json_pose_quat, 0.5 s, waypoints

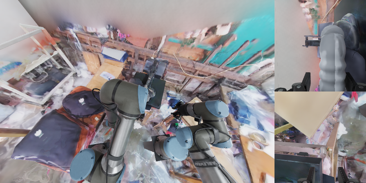R 228 -350 161, 29 10 -95, -85 48 -21, 40. L 393 -104 138, 87 -49 -7, -6 4 -100, 58. Camera 53 5 747, 55 -12 -83, -12 -99 7
{"right": {"position": [0.228, -0.350, 0.161], "rotation": [0.154, -0.510, 0.846, -0.032], "gripper": 0.040}, "left": {"position": [0.393, -0.104, 0.138], "rotation": [0.344, -0.368, 0.633, -0.588], "gripper": 0.058}}

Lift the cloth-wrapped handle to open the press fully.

{"right": {"position": [0.228, -0.349, 0.161], "rotation": [0.153, -0.509, 0.846, -0.032]}, "left": {"position": [0.394, -0.104, 0.131], "rotation": [0.347, -0.365, 0.631, -0.590]}}
